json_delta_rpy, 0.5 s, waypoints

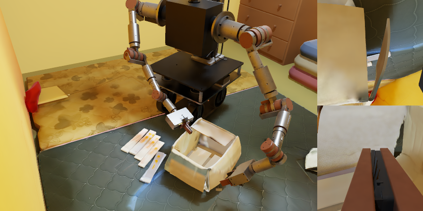R 315 284 221, 23 93 -30, 97 -24 0, 0. L 453 606 188, 21 -63 -75, 98 8 21, 72. Camera 1320 938 1210, -62 -55 -56, -66 75 0

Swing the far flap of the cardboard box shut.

{"right": {"position": {"x": 0.7, "y": -1.7, "z": -2.0}, "rotation": {"roll": -1.1, "pitch": 0.4, "yaw": -0.6}}, "left": {"position": {"x": 74.1, "y": -20.3, "z": -21.9}, "rotation": {"roll": 7.2, "pitch": -5.6, "yaw": -13.3}}}
